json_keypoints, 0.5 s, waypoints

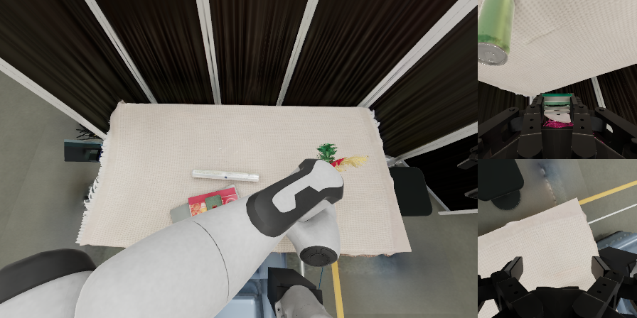R 430 -606 358, -23 -7 -97, -93 30 20, 85. L 448 -249 231, 70 -27 -66, 44 89 10, 29. Camera 259 -1 859, 34 3 -94, 8 -100 0
{"right": {"points": [457.2, -598.4, 475.0, 479.0, -622.3, 348.1, 381.0, -590.7, 368.7]}, "left": {"points": [363.7, -216.0, 310.7, 458.4, -227.3, 233.8, 436.9, -270.5, 229.0]}}

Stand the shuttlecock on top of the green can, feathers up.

{"right": {"points": [420.0, -631.0, 440.5, 469.0, -631.1, 319.1, 364.5, -634.0, 322.0]}, "left": {"points": [336.9, -246.4, 280.3, 430.0, -304.1, 230.2, 417.6, -320.3, 230.0]}}
